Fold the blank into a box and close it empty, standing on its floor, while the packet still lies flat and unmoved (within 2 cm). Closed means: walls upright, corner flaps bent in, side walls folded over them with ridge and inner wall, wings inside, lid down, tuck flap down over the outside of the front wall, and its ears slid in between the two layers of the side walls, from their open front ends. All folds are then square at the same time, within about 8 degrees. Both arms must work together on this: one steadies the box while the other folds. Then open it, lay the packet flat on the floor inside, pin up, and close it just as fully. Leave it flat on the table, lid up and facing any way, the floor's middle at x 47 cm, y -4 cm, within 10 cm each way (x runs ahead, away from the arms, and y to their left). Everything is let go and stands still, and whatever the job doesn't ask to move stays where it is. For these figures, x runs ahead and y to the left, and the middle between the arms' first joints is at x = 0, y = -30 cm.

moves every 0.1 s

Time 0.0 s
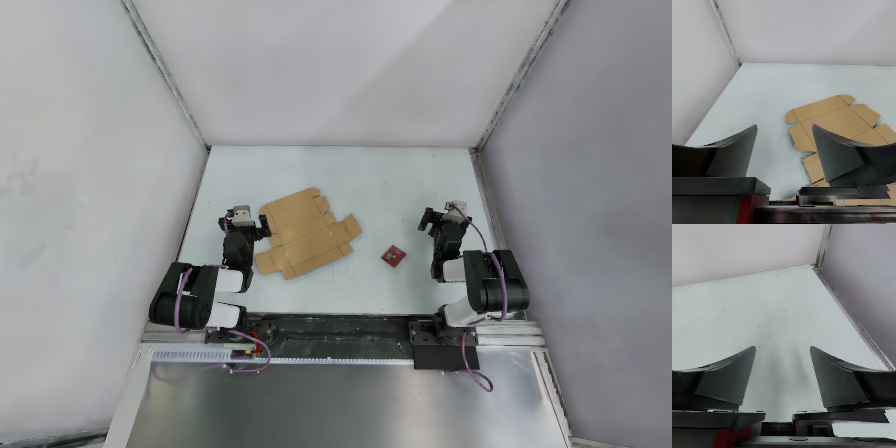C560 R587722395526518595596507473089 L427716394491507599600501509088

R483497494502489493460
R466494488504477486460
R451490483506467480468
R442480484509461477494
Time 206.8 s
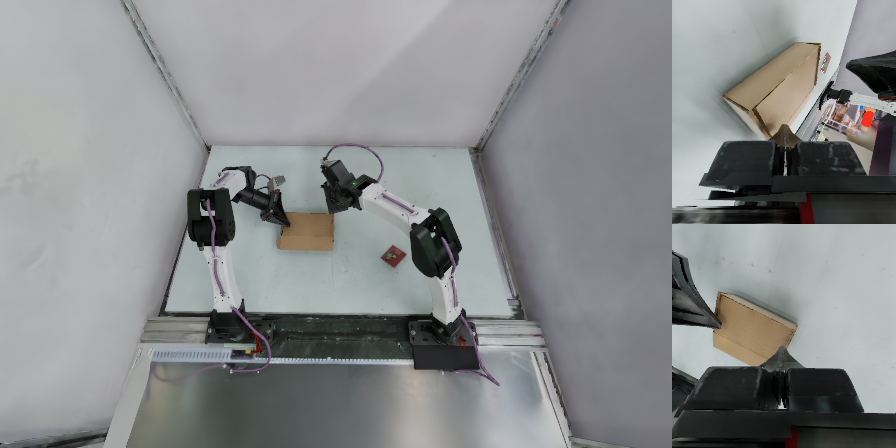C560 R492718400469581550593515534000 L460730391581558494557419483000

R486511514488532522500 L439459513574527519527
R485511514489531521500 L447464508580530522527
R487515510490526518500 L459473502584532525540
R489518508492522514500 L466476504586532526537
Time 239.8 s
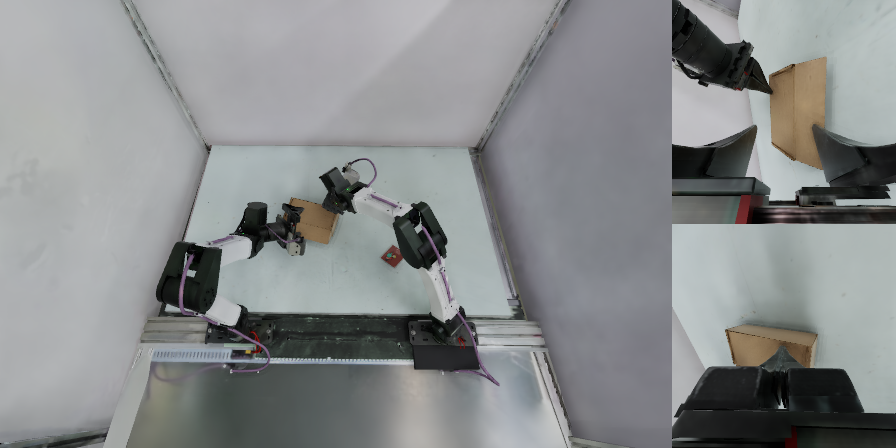C560 R491732411481580558586542470000 L471727388581545538482580443089

R502506501 L502501503
R502506500 L501503504
R502506500 L501505504
R503506500 L502504504
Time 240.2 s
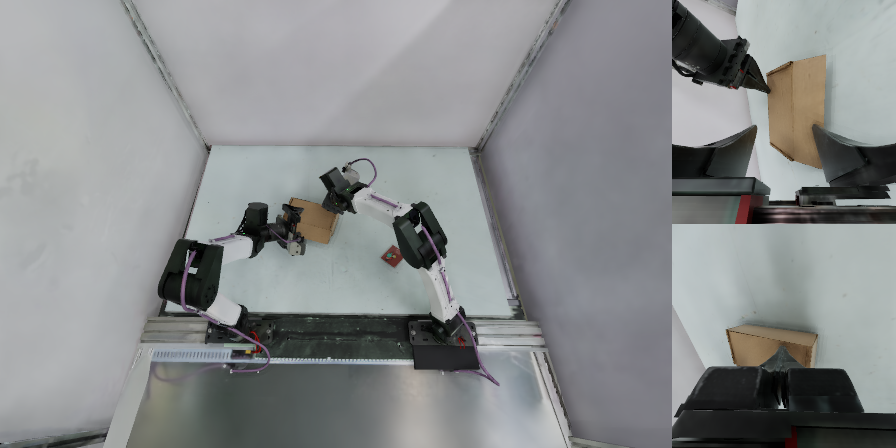C560 R490732411481579558586542470000 L471729388580546539482580443089

R503506500 L502503504
R503506500 L502501504
R503506499 L502501503501500499500
R503505499 L502500502
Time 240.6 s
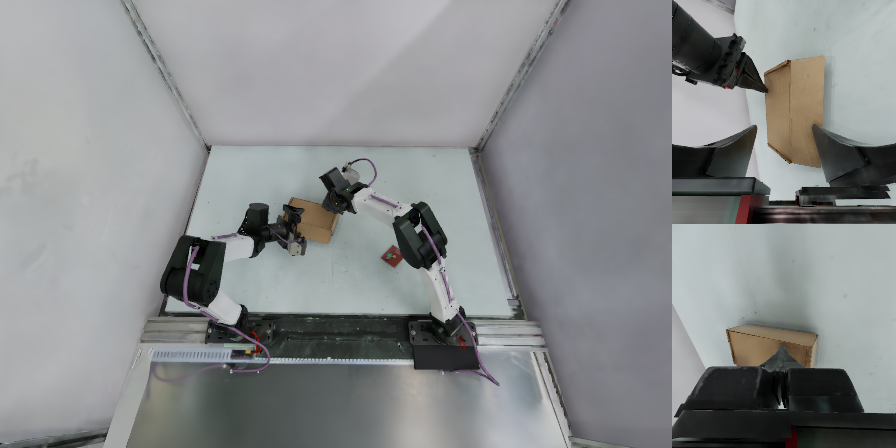C560 R490732411481579558586542470000 L471731389580546539482580443089

R503505499 L502498501
R503505499 L502497501
R503505499 L502497501
R503505499 L502497501
R503505499 L502497501
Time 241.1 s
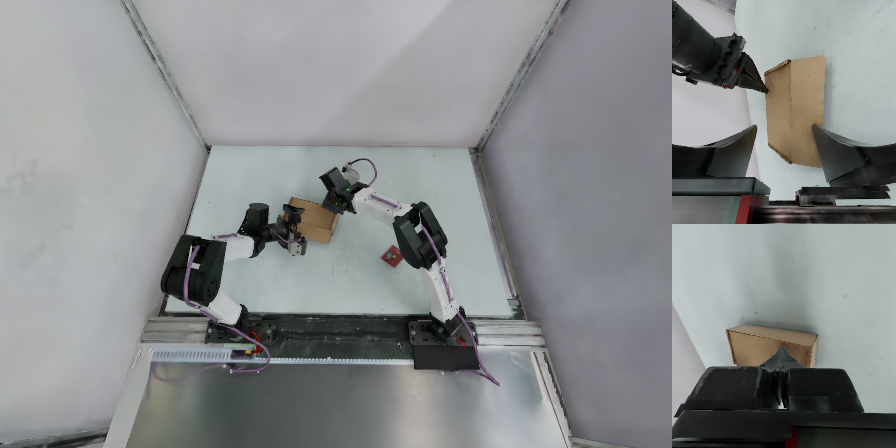C560 R490732411481579558586543470000 L471731389580546539482580443089

R503505499 L501498500
R503505499
R503505499
R502505499
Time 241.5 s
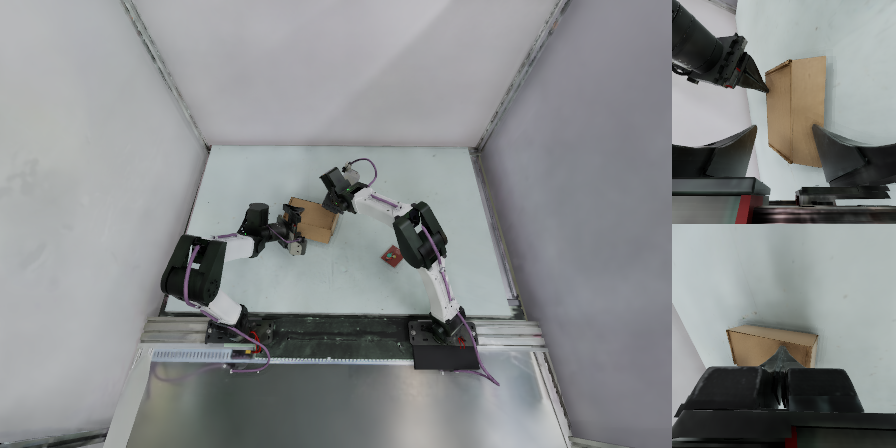C560 R490732411481579558585543470000 L471730390580545539482581443089

R502505498 L502500503
R502505498 L503500506
R503505499 L503500506
R502505499 L503500507
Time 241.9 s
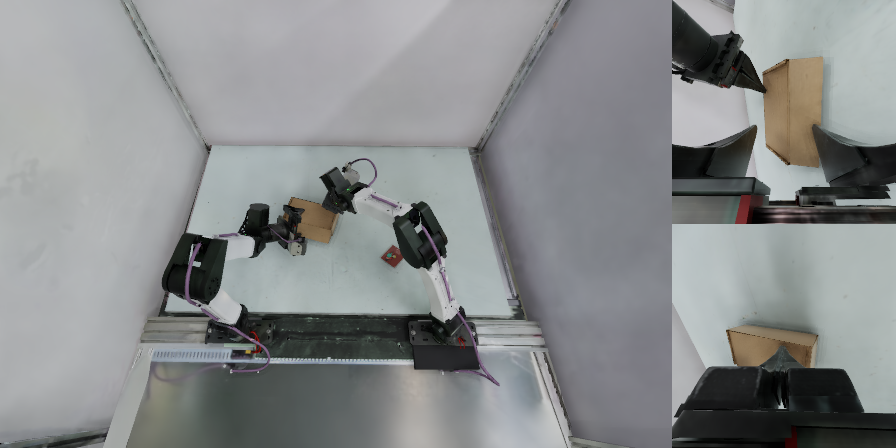C560 R490732411481579558585543470000 L471732389580546539482580442089

R502505498 L503497509
R502505499 L503497510
R502505499 L504497511
R502505499 L504495512503501499500
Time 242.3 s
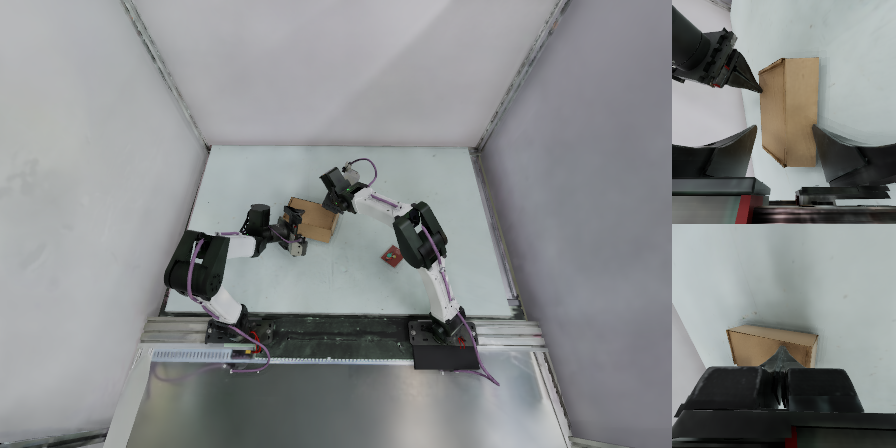C560 R490732412481579558585543470000 L471734389580547538482579441089

R502505498 L504493512503501499500
R502505499 L504492513503501499500
R502505499 L504491512503501499500
R502505499 L504491511503501499500
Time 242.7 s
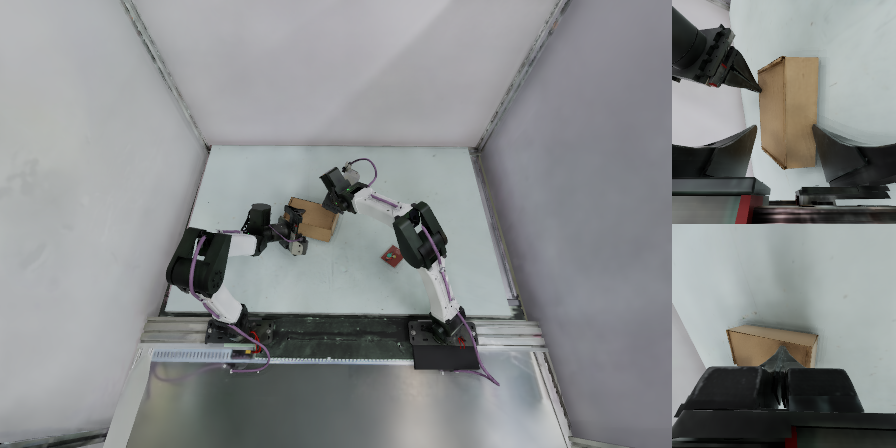C560 R490732412481579558585543470000 L471735390580547538482579441089

R502505499 L504491510503501499500
R502505498 L503491509503501499500
R502505498 L503491509503501499500
R502505499 L503491509503501499500
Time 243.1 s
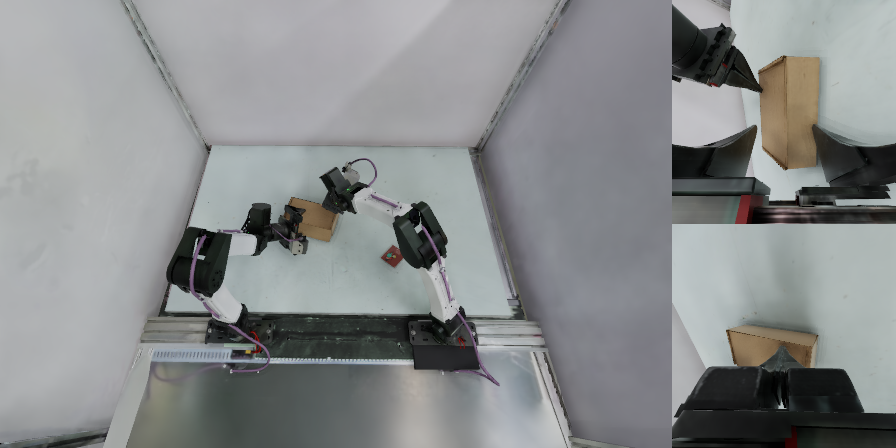C560 R490732412481579558585543470000 L472734391580547538482579441089

R502505499 L503492508503501499500
R502505498 L502495504
R502505498 L502498500
R502505499
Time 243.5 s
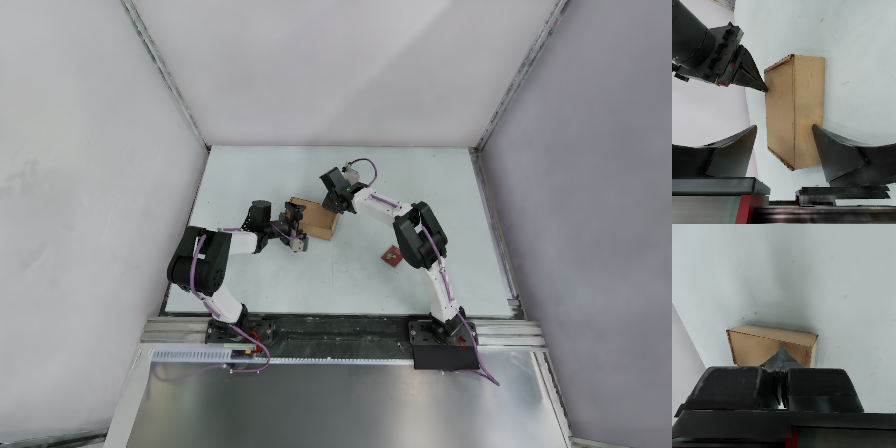C560 R490732412481579558585543470000 L472733393580545539482580443089

R502505499
R502505498 L502500502
R502505498 L502501505
R502505498 L503501507
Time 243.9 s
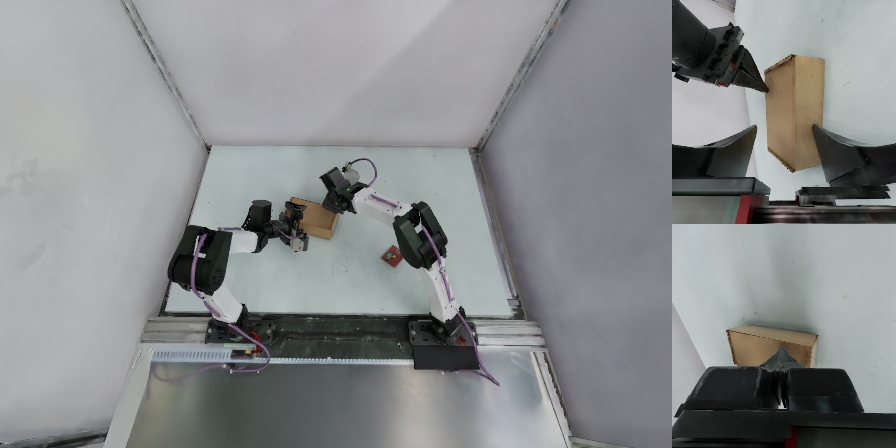C560 R490732412481579558585543470000 L472733394580545539482580443089

R502505498 L503501508
R502505498 L502500505
R502505498 L501500503
R502505499
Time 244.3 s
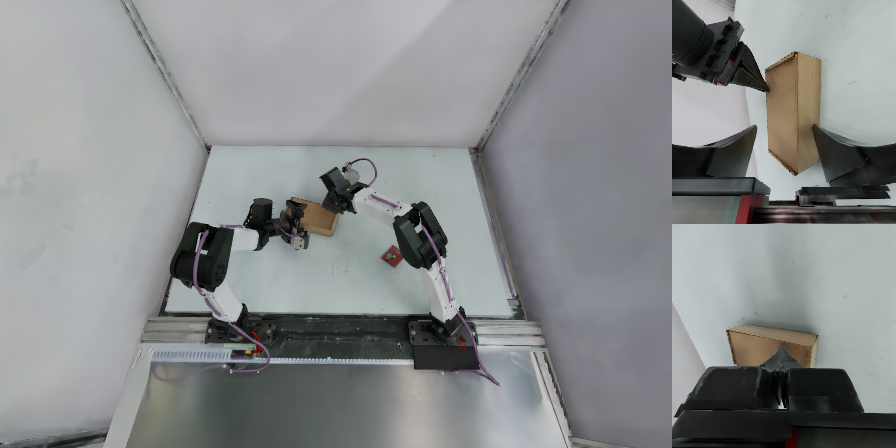C560 R490732412481579558585543470000 L473733395580545538482580443089

R502505498
R502505498
R502505499
R502505499
R502505498
R503505499 L499499497
R502505498 L498499494501501500500
R502505499 L495502490
R502505498 L493505486
R502505498 L493506486
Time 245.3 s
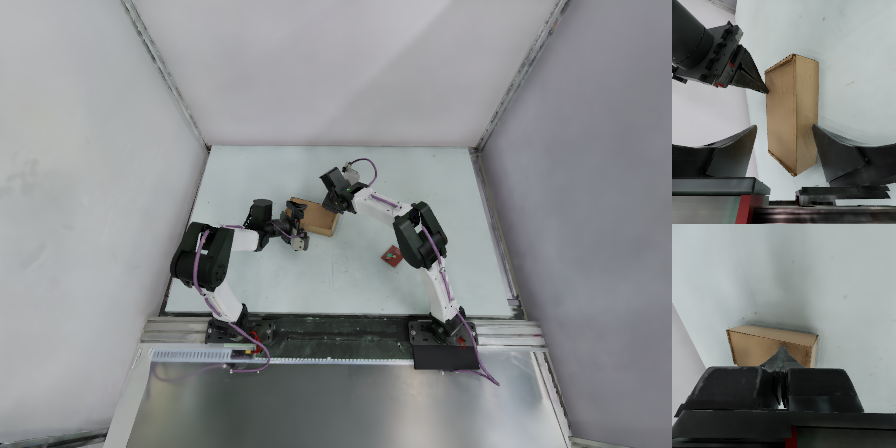C560 R490732412481579558585543471000 L473734394581545538482580443089

R502505498 L492506489
R502505498 L492503494500499500500
R503505500498500498500 L493502496
R504506502498500498500 L493503495
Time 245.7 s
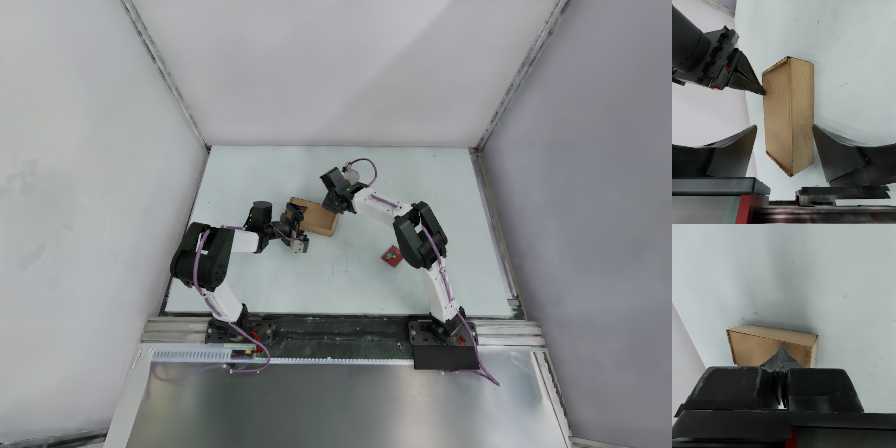C560 R490732412480579558585543471000 L473734393582544537482581444089

R504506504498500498500 L493504494
R505506505498500497500 L493504494
R505506506498500497500 L493504494
R505506506498500497500 L493504494
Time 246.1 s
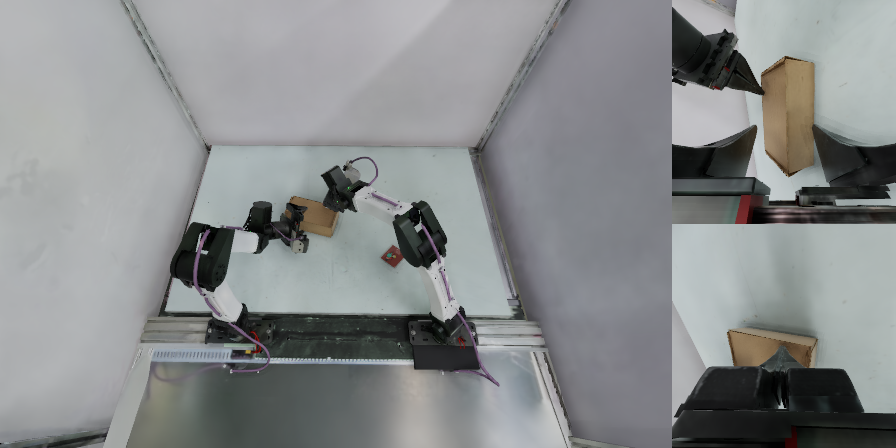C560 R491732413480579558585543471000 L473735393582544537482581444089

R504506504498501497500 L493504495
R504506505498501497500 L495501497
R504506503498501497500 L498498499
R503506500498500497500 L500496499
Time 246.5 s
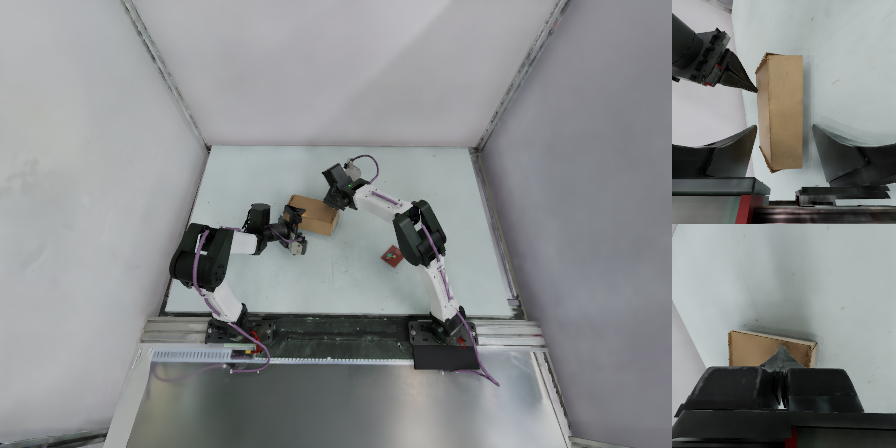C560 R492731416481578559585543470000 L471736392581545538482580443089

R502507498498500497500 L500497500
R502507497498500497500
R502507497498500497500
R502507497498500497500 L500502499
R502507497498500497500 L500502499
R502507497498500497500 L500502499
R502507497498500497500 L500502499
R502507497498500497500 L500502499
R502507497498500497500 L500502499
R502507497498500497500 L500502499
R502507497498500497500 L500502499
R502507497498500497500
R502507497498500497500
R502507497498500497500 L499502495498508496500
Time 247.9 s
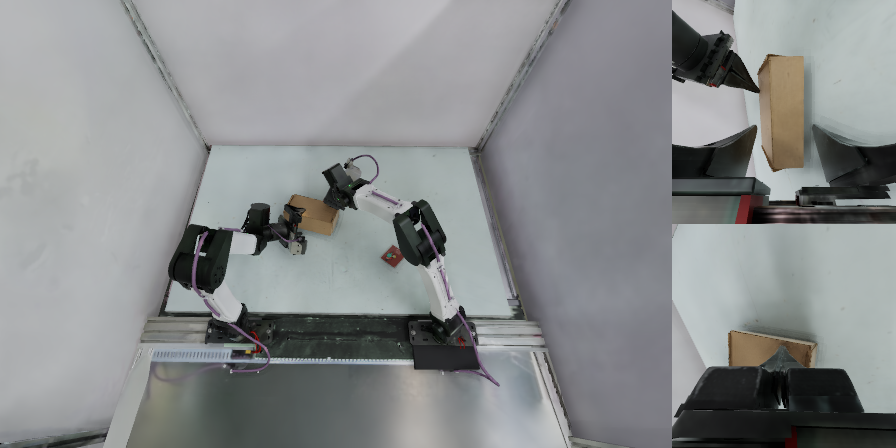C560 R492731416481578559585543470000 L471735392581545537482580443089

R502507497498500497500 L499503490496516492500
R502507497497500497500 L492502499496516491500
R502507497498500497500 L490500511497514491500
R502507497498500497500 L496497518500509493500
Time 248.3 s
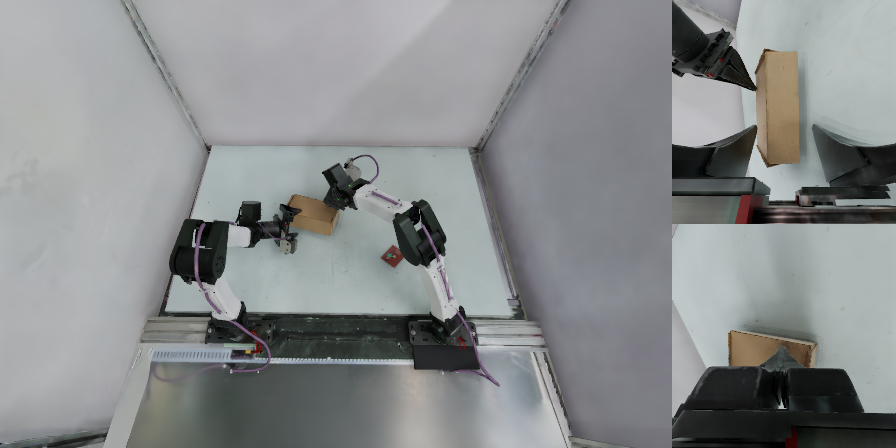C560 R492731416481578559585543470000 L468736392587541528482579442089

R502507497498500497500 L501497518500505496500
R502507497498500497500 L506499511500503498500
R502507497498500497500 L506499509499502498500
R502507497498500497500 L505496507
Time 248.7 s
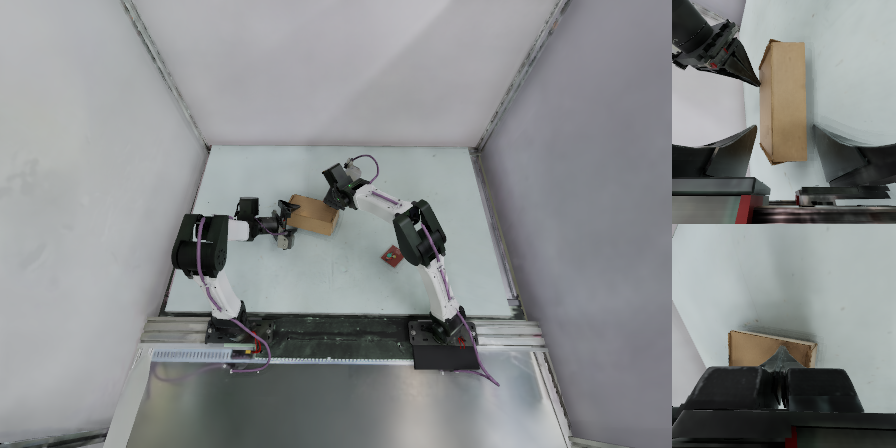C560 R492731416481578559585543470000 L466736396588538527483580443089

R502507497498500497500 L506494506
R502507497498500497500 L504492502
R502507497498500497500 L503491499
R502507497498500497500 L503488497
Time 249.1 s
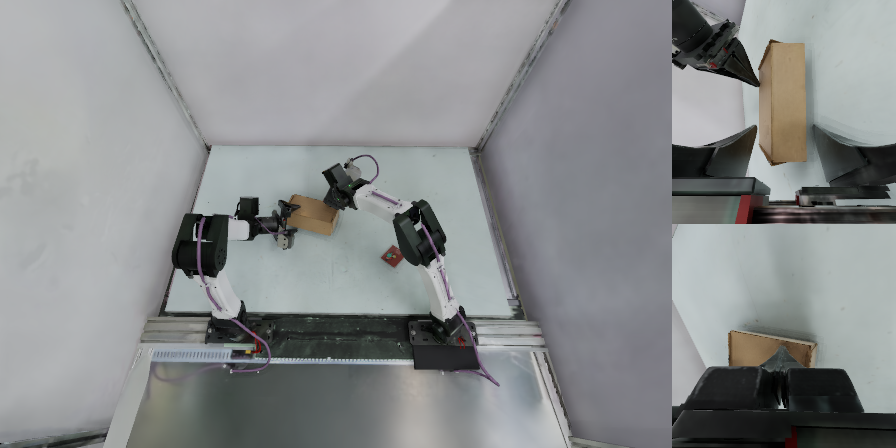C560 R492731416481578559585543470000 L466736395589539526483579442089

R502506497498500497500 L502484496501502499500
R501506496498500497500 L500483492503502499491
R501506494498500497500 L499485488503502499491
R500506492498500497500 L498491483501502499483
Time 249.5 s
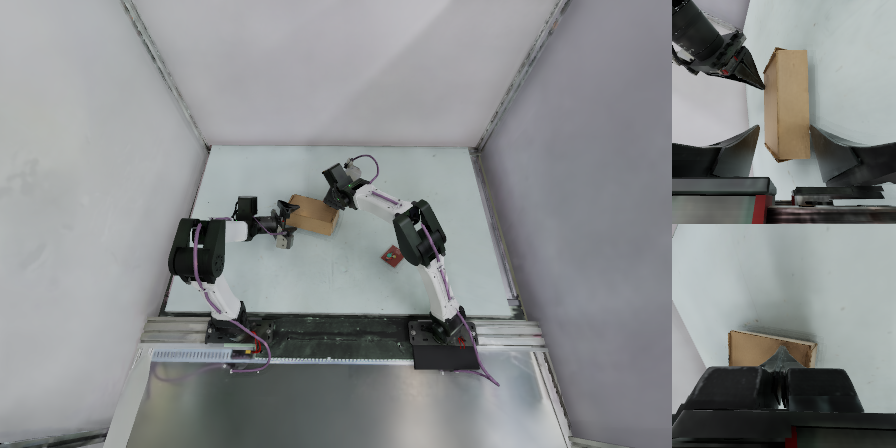C560 R492731416481578559585543470000 L466732393589538526482580443079

R500506490498500497500 L498496481500502499489
R499506488498500497500 L497498482499502499481
R500506486498501497500 L496498483499501499488
R500506484497501497500 L497496485499501499481
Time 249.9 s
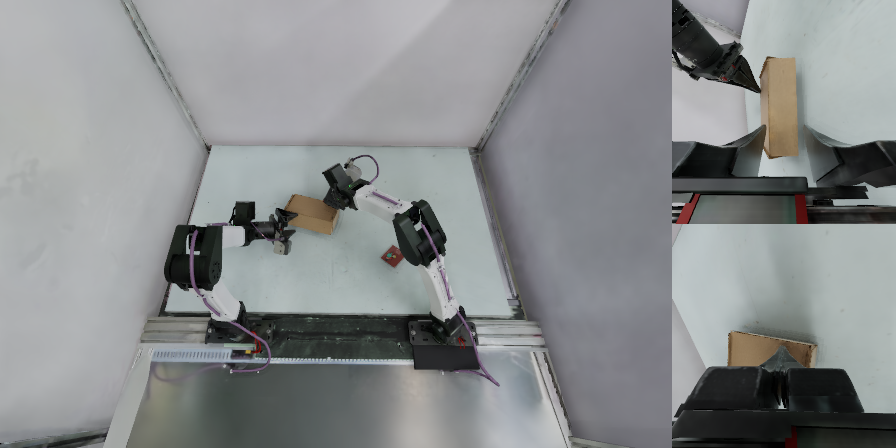C560 R492731416481578560585544470000 L466732389589538525481580443059

R499506481496500497500 L497494486499501499489
R499506480496500497500 L499492491500501498481
R499506480496499497500 L499492494500501498488
R499506481496499497500 L501493498500501498485
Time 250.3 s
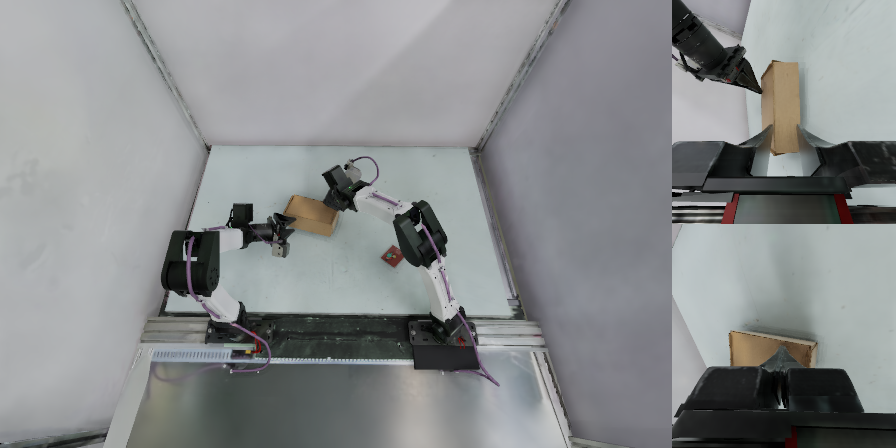C560 R491731415481577560585544470000 L465730386589538525482580443037

R500506484496500496500 L501492500500501499492
R501506486496500497500 L501493501500501499495
R501506487496500497500 L501493501
R501506486496500497500 L501492503
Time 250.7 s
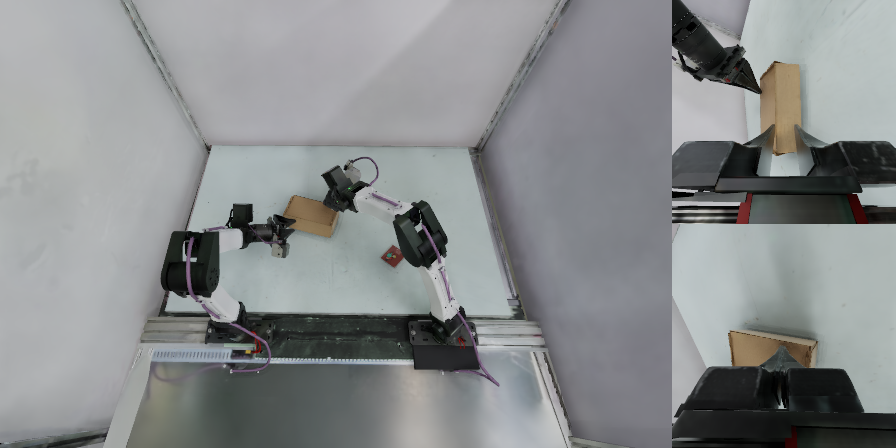C560 R491731414480578560585544470000 L465731385589539524481579442031

R501505487496500497500 L501492503
R501506486496500497500 L501492503
R501505487496500497500 L501491504
R501505487496500497500 L501491504
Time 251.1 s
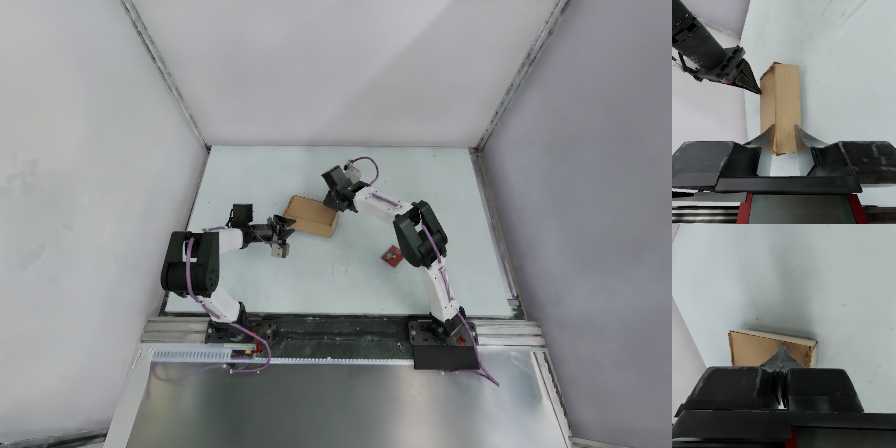C560 R491731414480578560585544470000 L465730385589538524482579442031

R501506487496500497500 L501492504
R501505487496500497500 L501495503
R501506487496500497500 L500498501
R501506486496500497500
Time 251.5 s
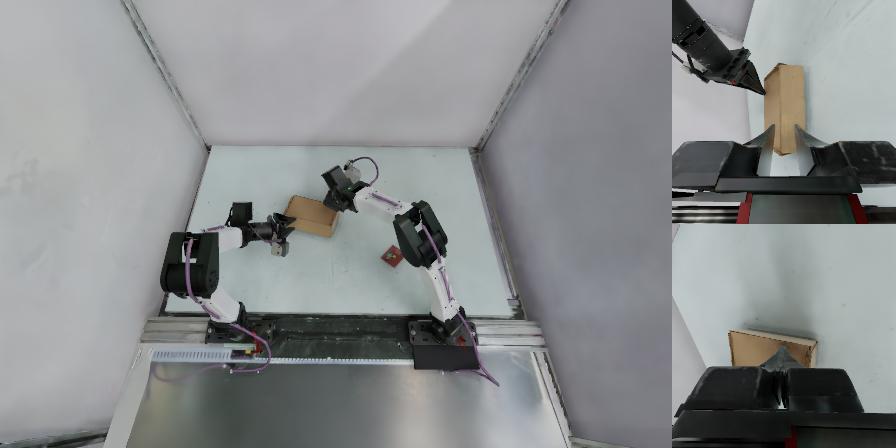C560 R491731414480578560585544470000 L465729386590537524482580443031

R501506487496500497500
R502505488496500496500 L499493510510496500523
R503505490496500496500 L498486519521493499523
R503505493496500496500 L498489517525490499538
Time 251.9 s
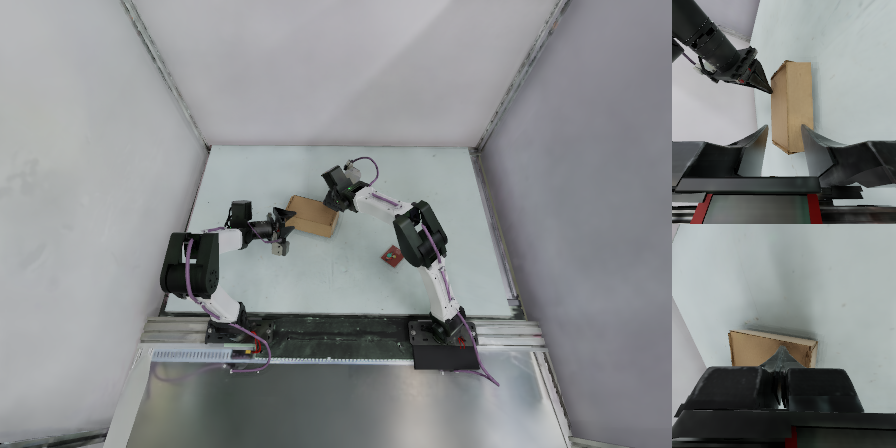C560 R491731414480578560585544470000 L465726388590533529484586451056

R504504495496500496500 L499496511524489499523
R504504497496500496500 L499505508519489499529
R504504499496499496500 L502510506515490499515
R504504502497500497500 L503519503508492500510
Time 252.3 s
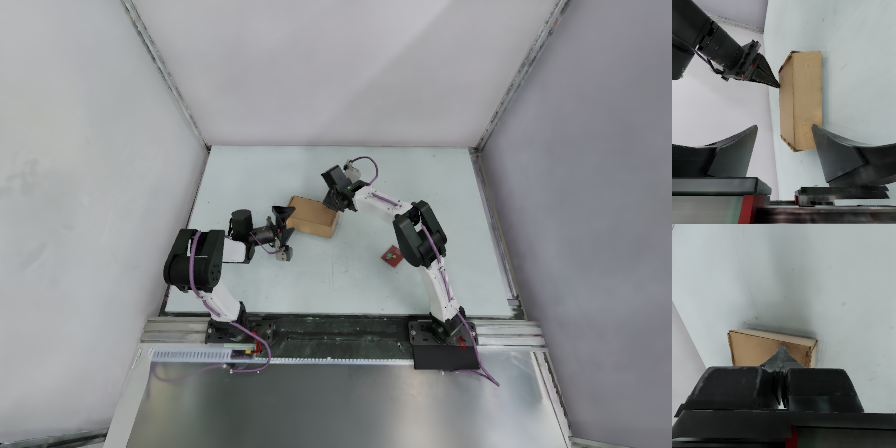C560 R491732414481578559585543470000 L465727390588527540488593465087

R504504504498500497500 L503522500503493500500
R504503503498500498500 L502517501501494500500
R503504502498500498500 L501515501498495501500
R503504499498500497500 L501511501498496501500
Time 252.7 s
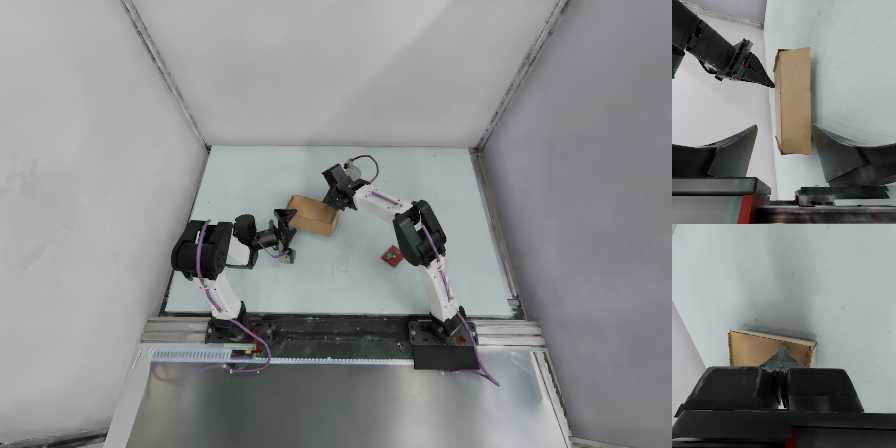C560 R491731415481579559585543470000 L466732391587525543489594467088

R502504499498500497500 L501510501497497501500
R502504499498500497500 L501510501497497501500
R502504499498500497500 L501510501497497501500
R503504498498500498500 L501510501497497501500
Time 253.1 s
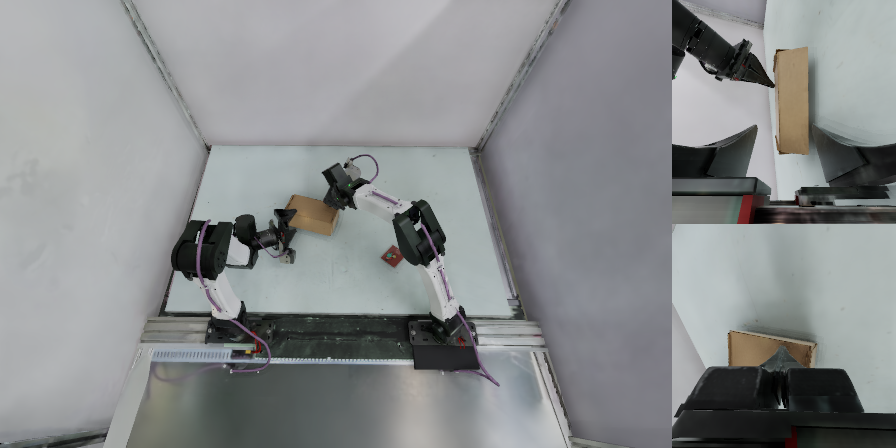C560 R492731416481579559585543470000 L466732391587525543489594467088

R502504497498500498500 L501510501497497501500
R502504497498500498500 L501510501498497501500
R502504497498500498500 L501509501498497501500
R502504497498500498500 L500504501
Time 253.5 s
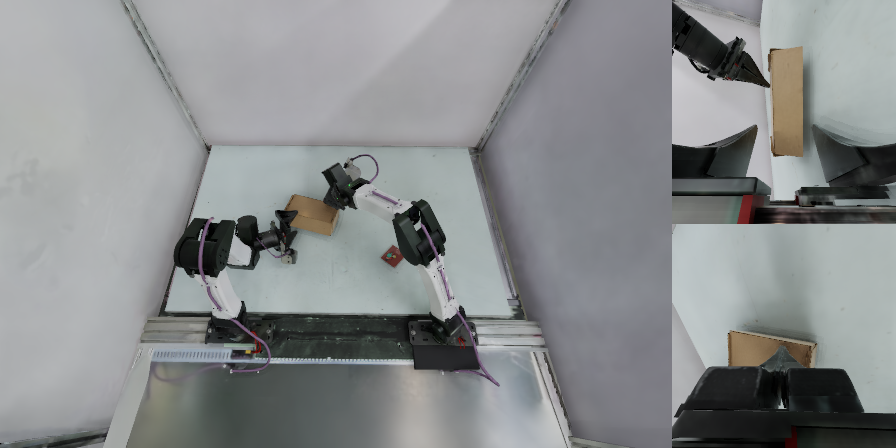C560 R492731416481579559585543470000 L466734391586527544489593465088

R502504497498500498500
R502504497
R502504497
R502504497 L500501497
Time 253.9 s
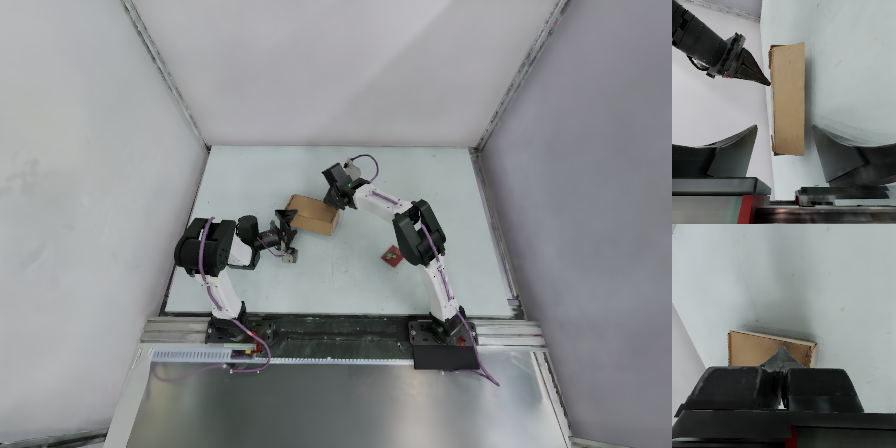C560 R492731416481579559585543470000 L466734392585527545489593465088

R502504497498500498500 L500501497
R502504497498500498500 L500501497
R502504497498500498500 L500501497
R502504497 L500501498
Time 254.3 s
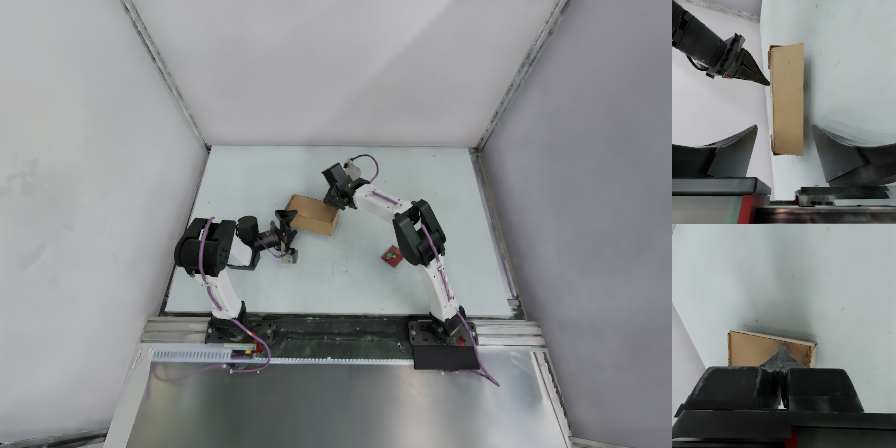C560 R492731416481579559585543470000 L466734391585527545489593465088

R502504497
R502504497
R502504497
R502504497498500498500 L502500504
R502504497498500498500 L503501509
R502504497 L504501512499501500500
R502504497498500498500 L505501515
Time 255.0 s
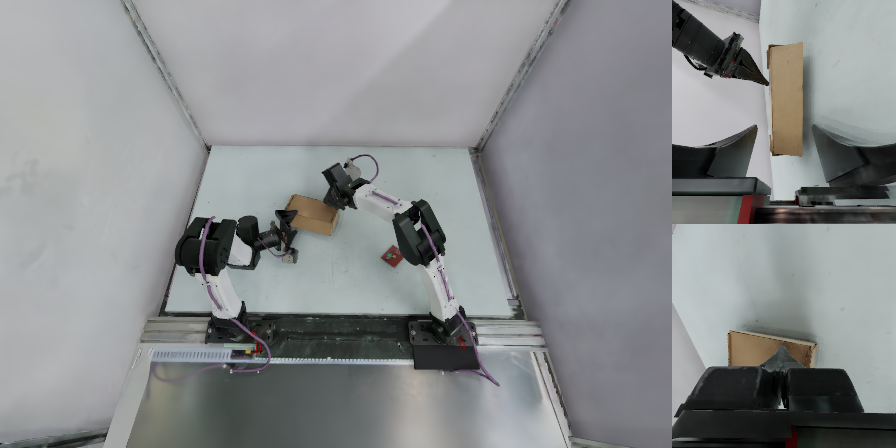C560 R492731416481579559585543470000 L466735392585527545489593465088

R502504497 L505498513
R502504497498500498500 L504496509
R502504497 L503495505
R502504497 L502492505
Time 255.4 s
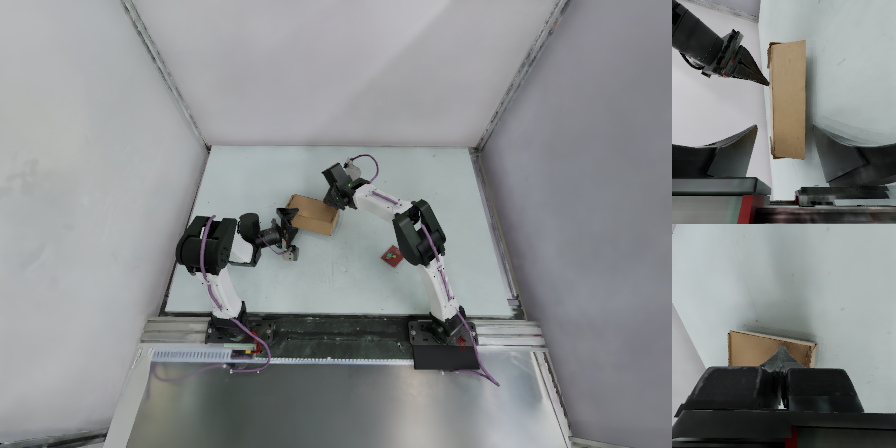C560 R492731416481579559585543470000 L467735393585528544489592463088

R502504497498500498500 L502486505
R502504497498500498500 L502482506
R502504497498500498500 L501481504
R502504497 L501483502
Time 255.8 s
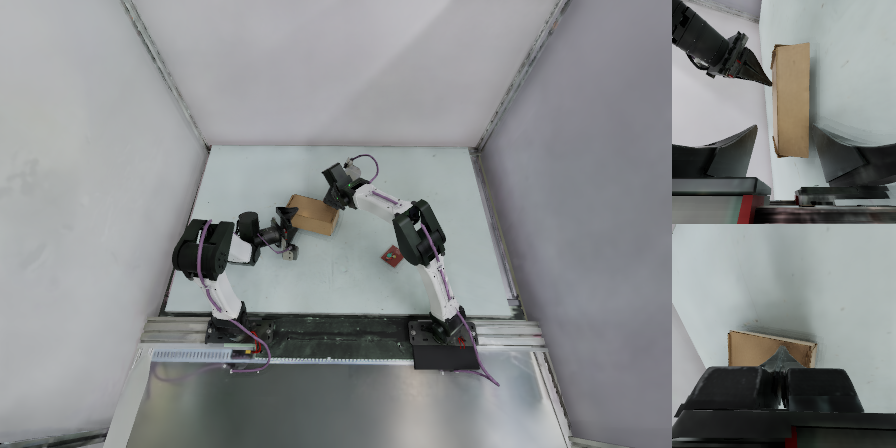C560 R492731416481579559585543470000 L467732393585528544489592463088

R502504497498500498500 L500483499500500500500
R502504497498500498500 L500483497
R502504497498500498500 L499484496
R502504497 L499486496
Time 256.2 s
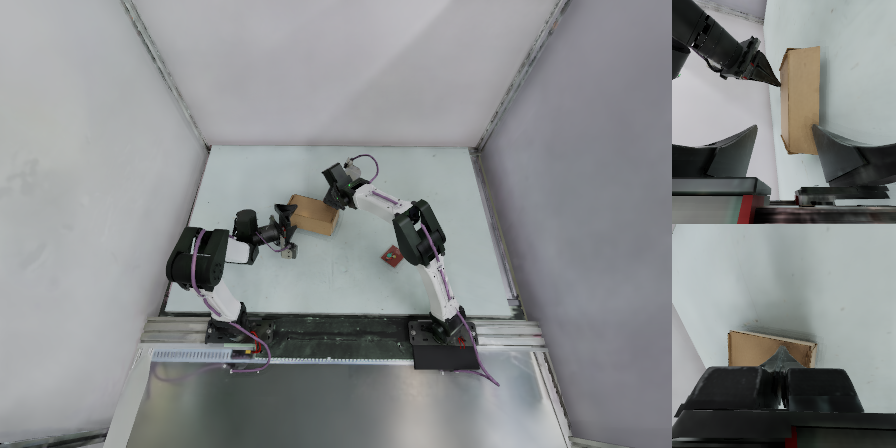C560 R492731416481579559585543470000 L466727392585527545489593465088

R502504497498500498500 L499486497499500500500
R502504497498500498500 L499484499500500500500
R502504497498500498500 L499487501
R502504497 L499491502
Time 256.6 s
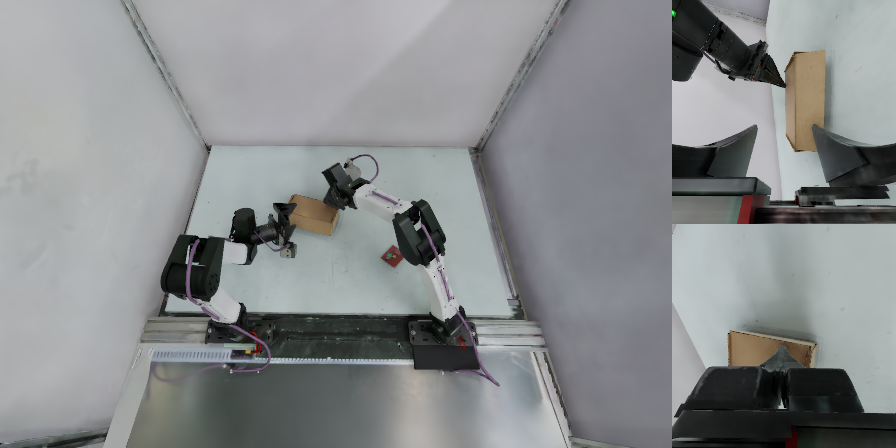C560 R492731416481579559585543470000 L466724391585527545489593465088

R502504497498500498500 L500496503
R502504497498500498500 L500496503
R502504497 L500495504
R502504497498500498500 L500494504
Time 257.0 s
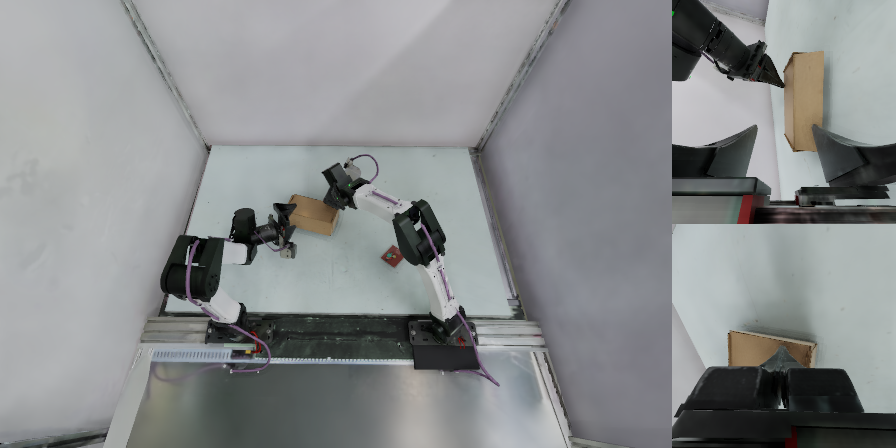C560 R492731416481579559585543470000 L466724391585528545489593464088

R502504497498500498500 L500494504
R502504497498500498500 L500494504
R502504497 L500494503
R502504497 L500496502
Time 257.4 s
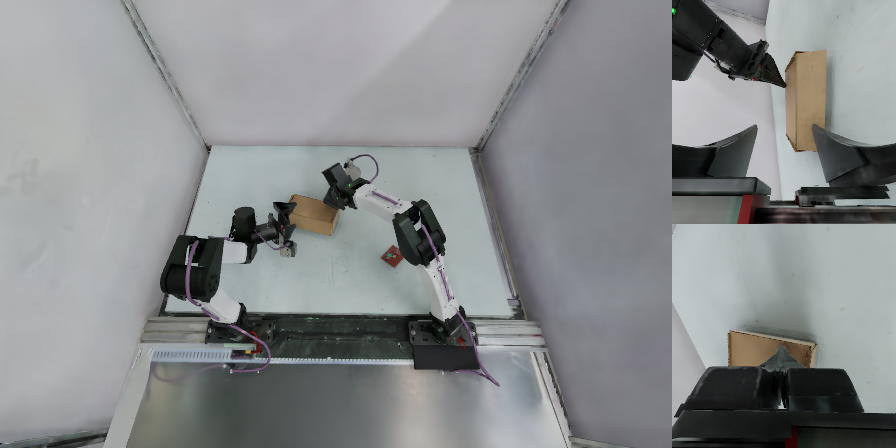C560 R492731416481579559585543470000 L466723392585528545489593464088

R502504497498500498500 L499497501
R502504497498500498500
R502504497
R502504497
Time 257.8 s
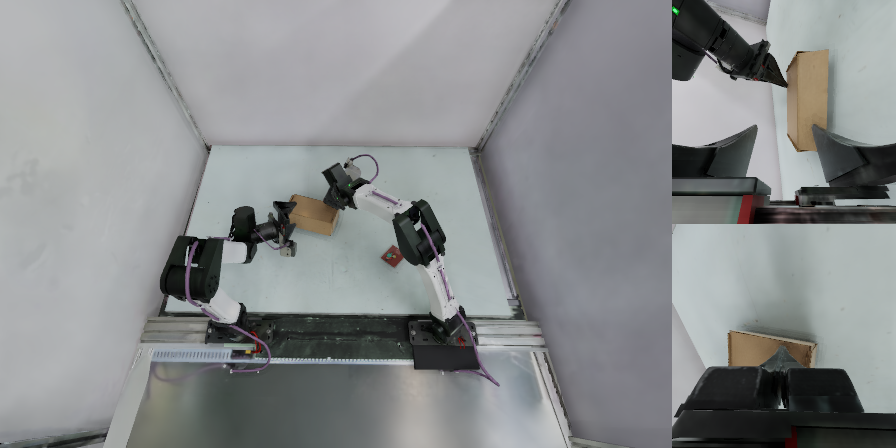C560 R492731416481579559585543470000 L466722392585527545489593464088

R502504497498500498500
R502504497498500498500
R502504497 L500502498504501499500
R502504497498500498500 L499503497507501499500
R502504497 L499513495506501499500
R502504497 L498529491
R502504497 L497539491498499501500
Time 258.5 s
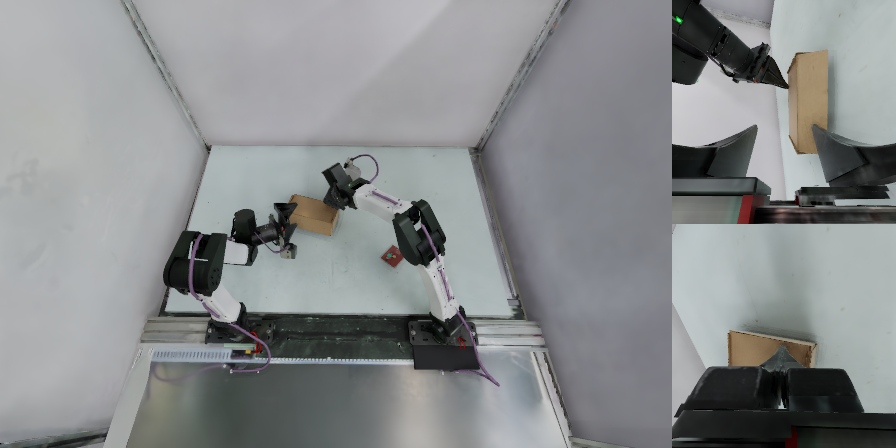C560 R492731416481579559585543470000 L467725392586524544489594469088

R502504497498500498500 L497538494496499501500
R502504497498500498500 L498528500497499501500
R502504497498500498500 L500521505497498501500
R502504497498500498500 L501515509
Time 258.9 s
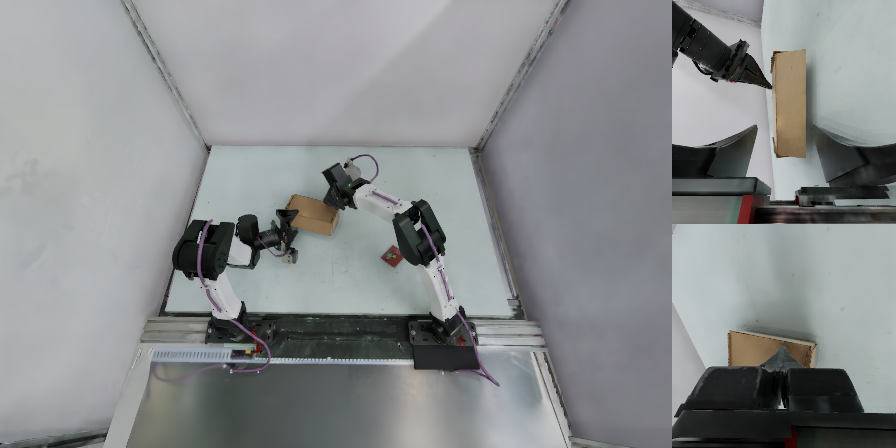C560 R492731416481579559585543470000 L467733391586527543489593465088

R502504497 L502509515
R502504497498500498500 L501506518
R502504497498500498500 L502507516
R502504497 L502508510
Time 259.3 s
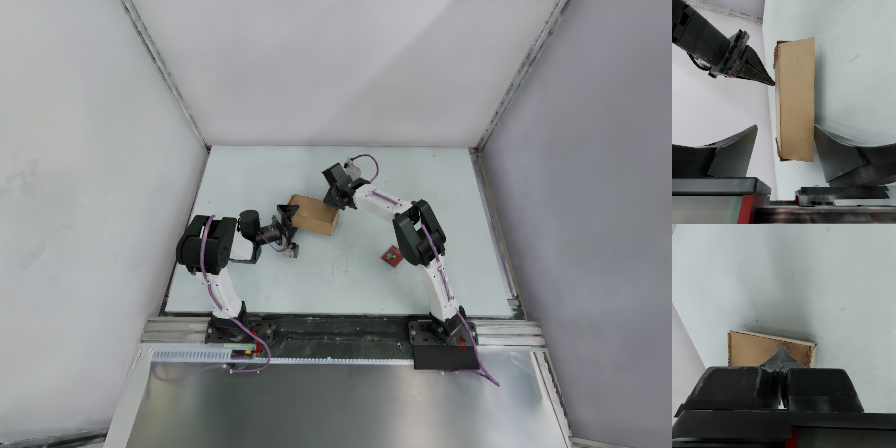C560 R492731416481579559585543470000 L467732396586526544489594467088

R502504497 L502510505497499500500
R502504497498500498500 L502511503497499500500
R502504497 L502508502497499500500
R501504497 L502505501497499500500
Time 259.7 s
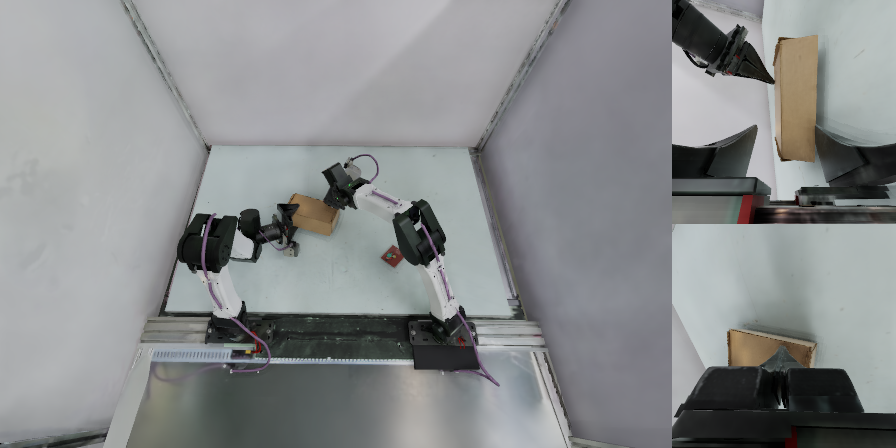C560 R492731416481579559585543470000 L467733397586526544489594466088

R501504497 L502500500
R501504497 L502496501498499500500
R501504497 L502496501
R501504497 L502496500
